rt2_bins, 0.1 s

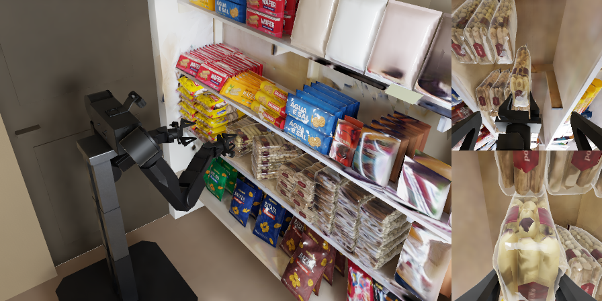R 697 -24 183, 100 1 3, 3 1 -100, 49. L 554 142 201, 93 -36 -1, 0 -1 100, 89. Base. Camera -364 -1431 1321, 48 67 -56, 81 -58 0

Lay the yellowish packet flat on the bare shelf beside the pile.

0 128 127 118 127 128 127 145 128 128 128 128 128 128 29 128 128 128
